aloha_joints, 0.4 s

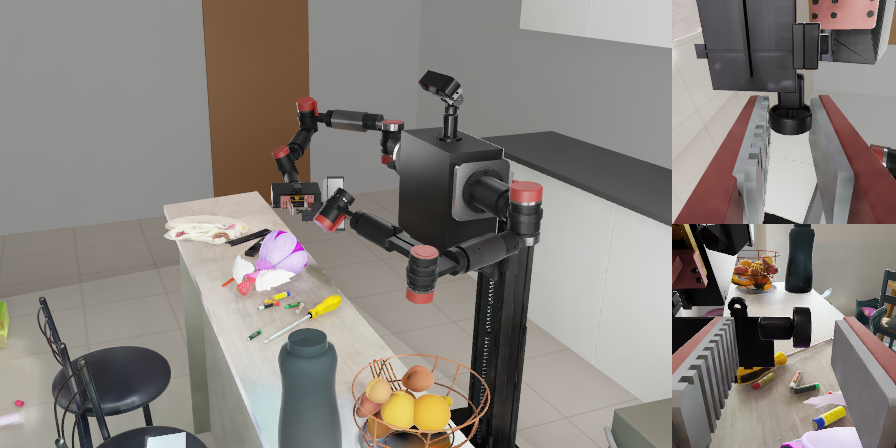R joints -1 43 -12 -103 16 -23 67, 405 -101 201, 20 98 -7, 98 -20 2, 35. L joints 3 75 -9 -83 50 -46 142, 336 -60 205, -17 -89 -42, -12 -41 91, 15. Camera 946 1676 837, -32 -88 -34, -94 34 0
[0.048, 1.311, -0.151, -1.446, 0.872, -0.800, 2.472, 0.21, -0.010, 0.746, -0.214, -1.805, 0.271, -0.401, 1.166, 0.50]

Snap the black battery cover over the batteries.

[0.050, 1.310, -0.150, -1.446, 0.872, -0.800, 2.472, 0.00, -0.065, 0.752, -0.173, -1.799, 0.280, -0.402, 1.123, 0.38]
